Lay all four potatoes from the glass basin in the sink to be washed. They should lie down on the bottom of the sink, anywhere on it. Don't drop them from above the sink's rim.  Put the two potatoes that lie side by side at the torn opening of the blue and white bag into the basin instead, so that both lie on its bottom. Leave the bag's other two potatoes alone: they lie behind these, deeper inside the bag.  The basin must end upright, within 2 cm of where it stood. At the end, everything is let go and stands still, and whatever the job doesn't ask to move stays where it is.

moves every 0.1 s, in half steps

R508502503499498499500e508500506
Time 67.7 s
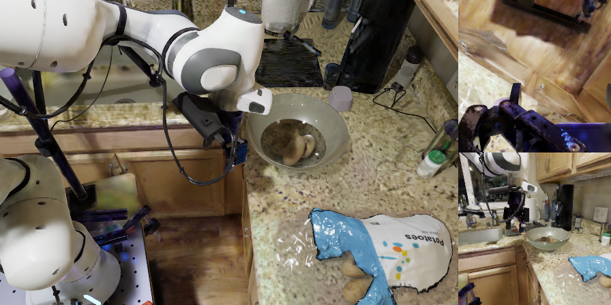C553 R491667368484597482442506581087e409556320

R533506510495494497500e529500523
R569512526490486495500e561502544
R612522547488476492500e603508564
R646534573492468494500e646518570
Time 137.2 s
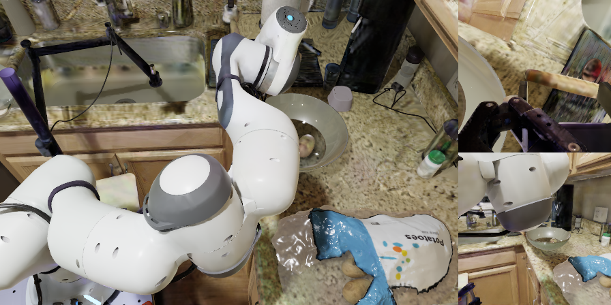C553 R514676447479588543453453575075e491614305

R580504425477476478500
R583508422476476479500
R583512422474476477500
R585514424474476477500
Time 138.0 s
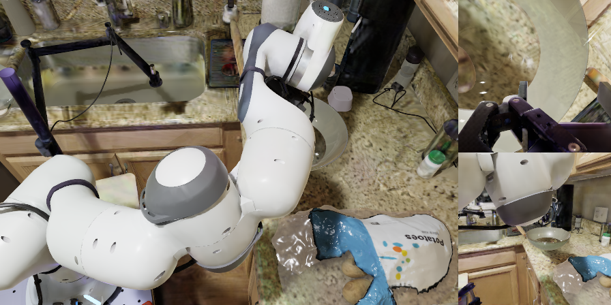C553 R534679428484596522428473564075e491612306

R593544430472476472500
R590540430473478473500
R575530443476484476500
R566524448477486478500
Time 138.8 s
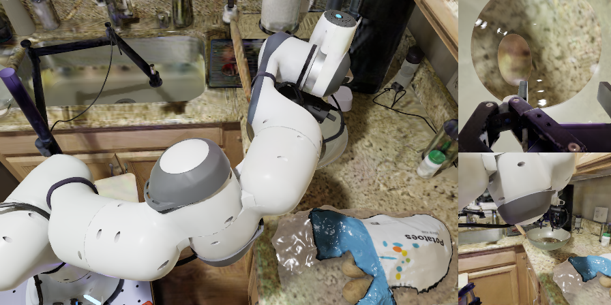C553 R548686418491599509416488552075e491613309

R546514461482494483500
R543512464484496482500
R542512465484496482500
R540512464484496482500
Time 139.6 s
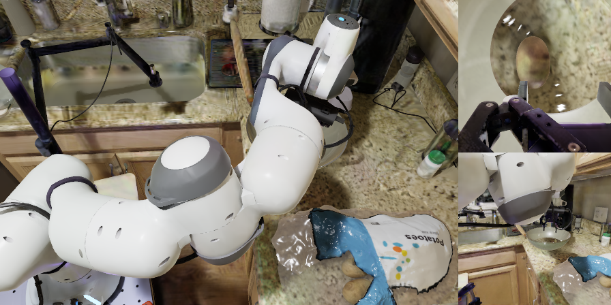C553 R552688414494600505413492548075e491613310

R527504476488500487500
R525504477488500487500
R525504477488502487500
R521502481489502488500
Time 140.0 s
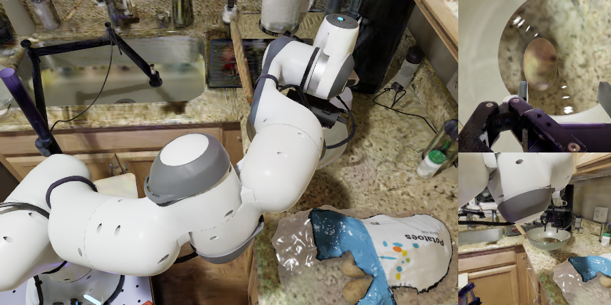C553 R554689412497600502412496548075e491612311

R513500488492502491500
R507500493497502494500
hold
hold
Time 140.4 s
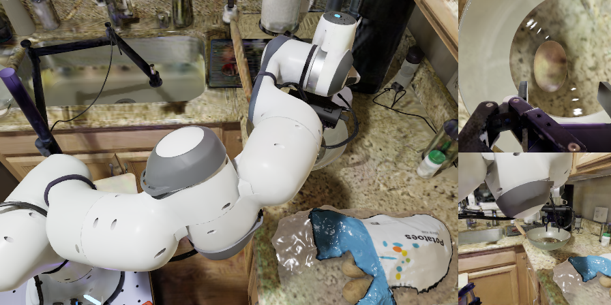C553 R556688411500600499412501548075e490610312

R496506504
R496506504
R494504505
R494504505
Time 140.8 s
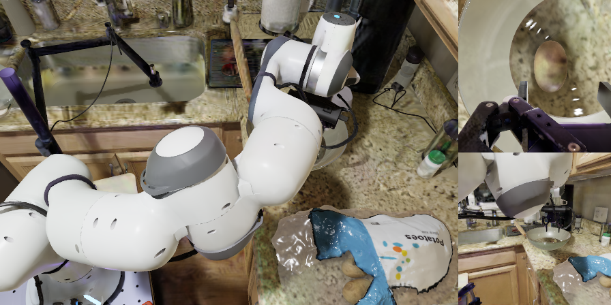C553 R556688411500600499413501549075e490610312

R496502504
hold
hold
hold
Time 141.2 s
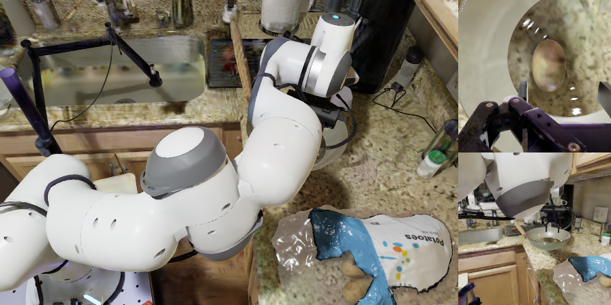C553 R555689411500600500413500549075e490610311

hold
hold
hold
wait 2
R504528499501498501505
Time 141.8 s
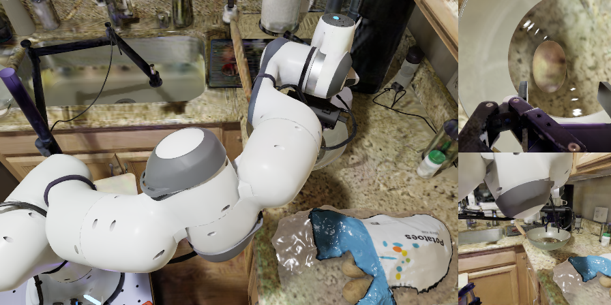C553 R555689411500600500413500549075e490610311

R507552496501496501505
R510570493501494501500
R510566493500494503500
R506558495499494501500
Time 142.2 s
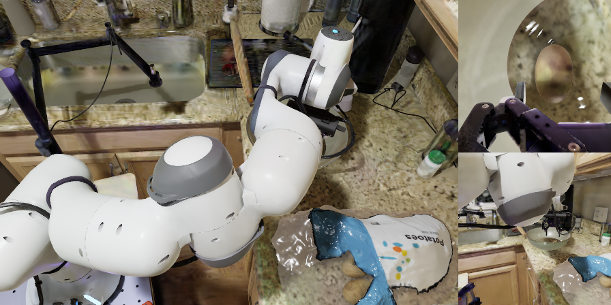C553 R556697410499600500412499548080e492614310

R506546497
R506538500
R506532500
R506528500
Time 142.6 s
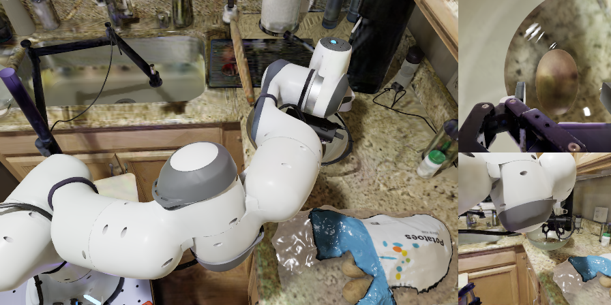C553 R556702410499600501412499548080e492617310

R506526500
R506526500
R506526500
R506526500
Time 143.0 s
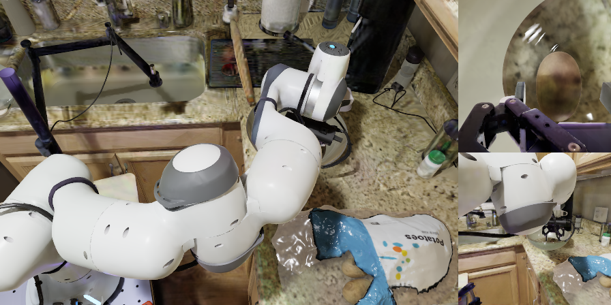C553 R556705410499600501412499547080e493618310

R506520500
R506514500
R506510500
R507508499
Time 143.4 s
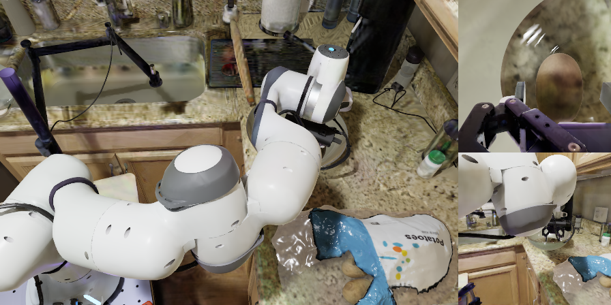C553 R556707410499600501412499547080e493619310

R507506499
R508502500
R508498500
R510496499
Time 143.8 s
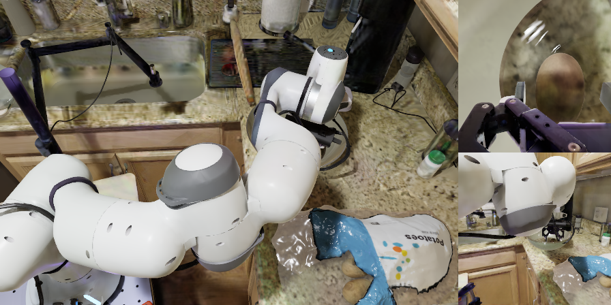C553 R556708411499600500411499546080e493619311

R506494497
R504496496
R502496496
R499498496
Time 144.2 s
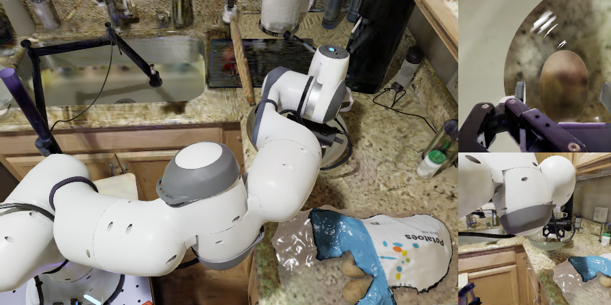C553 R557708410500600500411500546080e493619312

R497498497
R496498498
R496500498
R494500500
R494500500
R496500498
R496500498
R496500498
R496500498
R496500498
R496500498
R496500498
R496500498
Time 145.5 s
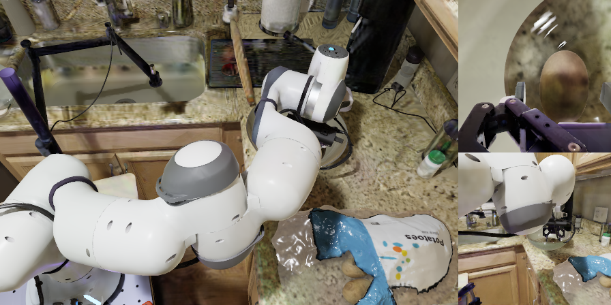C553 R557708410500600500411500546080e493619312

R496500498
R499500499500500500460
R499498499500500500460
R499498499500500500460
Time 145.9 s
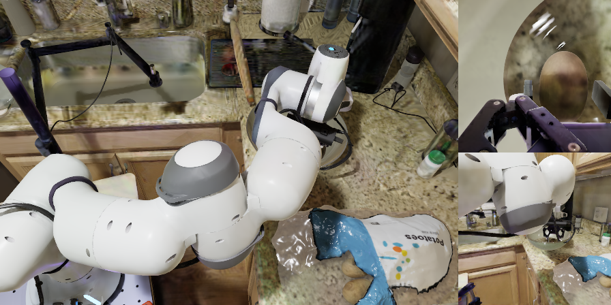C553 R557708410500600499411500546061e493619312

R499498499500500500460
R499498499500500500460
R499498499500500500460
R499498499500500500460
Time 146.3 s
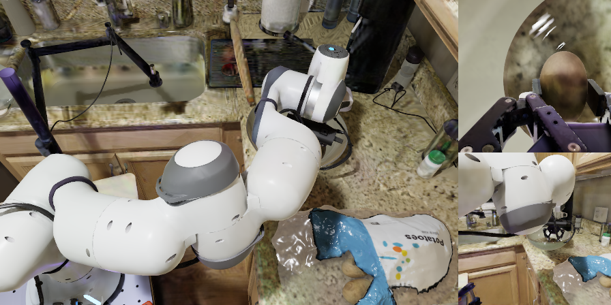C553 R557708410500600499411500546050e493619312

R499498499501500499460
hold
hold
hold
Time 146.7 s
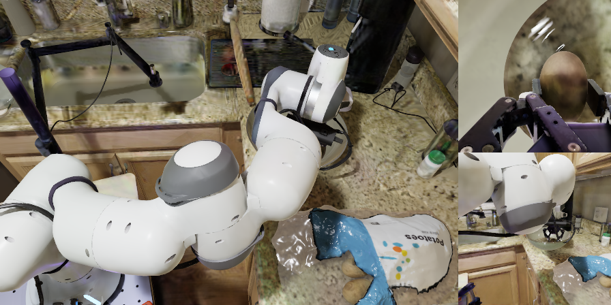C553 R557708410500600499411500546050e493618311

hold
R495464507504504502490
R491428514508508503490
R472392528514514509490
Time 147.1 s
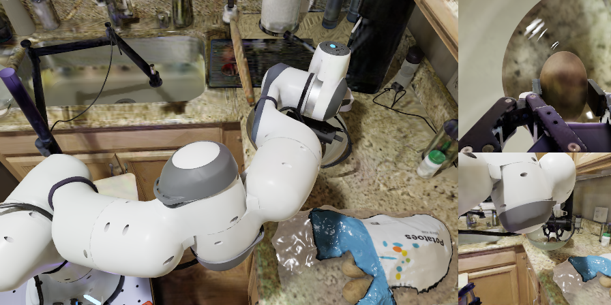C553 R556703411498600502412498547050e492617310

R453370534516520512490
R428376551519528515490
R412392563520532519490
R411424566519530521490
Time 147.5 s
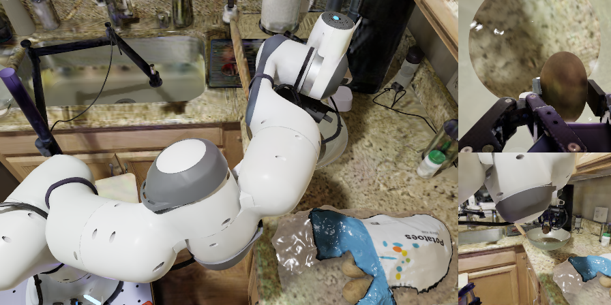C553 R545684420492599513419485557050e490611308

R420450564519528521490
R430464563519526518490
R454476547518520514490
R455478551518520514490
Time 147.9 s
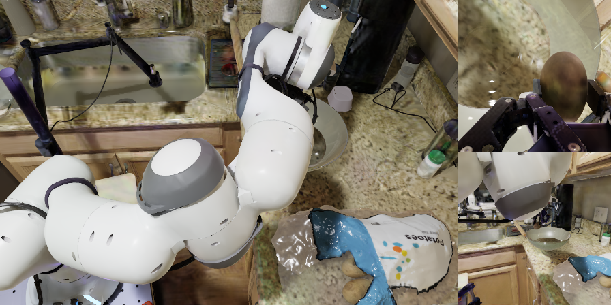C553 R534679428486597520427476564050e490610307

R452478557519522515490
R443476568523524517490
R454478557521518514490
R450482558522518515490
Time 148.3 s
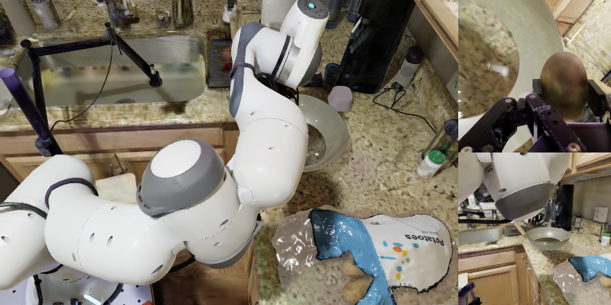C553 R525678435483595526435469569050e490610307

R449484562523520517490
R440486570526522520490
R451486560523518517490
R449488560525518515490
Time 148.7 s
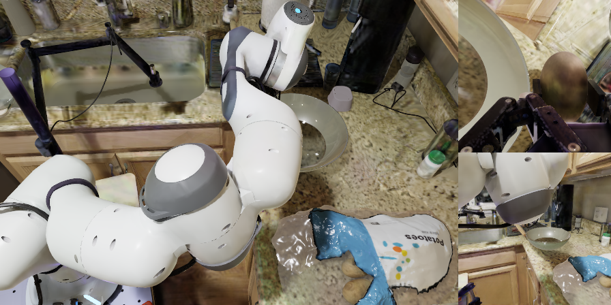C553 R516678443479592535443460572050e490612307

R447488564525520515490
R441492569527522516490
R457494557522518513490e512550492
R459500559522520510490e513552496
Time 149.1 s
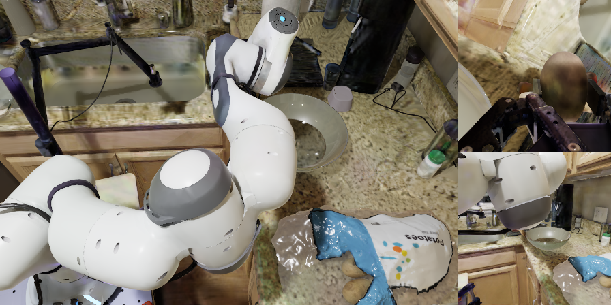C553 R505678450476587543452451573050e491615306

R460504566522522510490
R452508575526524511490
R464504565522520510490
R464508570522520510490
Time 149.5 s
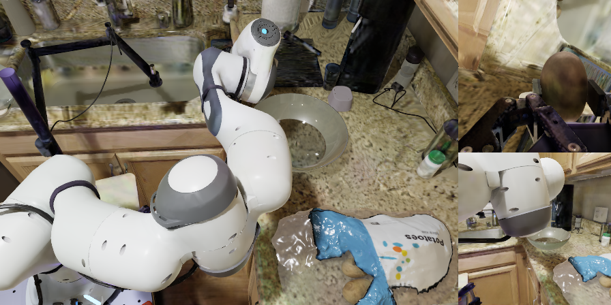C553 R496681457476582552462443573050e492618307

R463508576522522510490
R459512586522524510490
R466508573519520507490
R465510577518520508490
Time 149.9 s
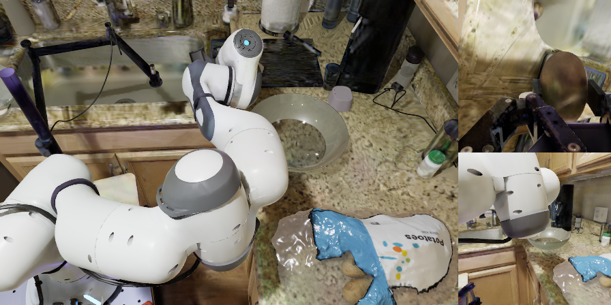C553 R489685465478578559471437572050e493620311

R465512580519520510490
R461516586519522510490
R469512573518518508490
R468516575517518507490
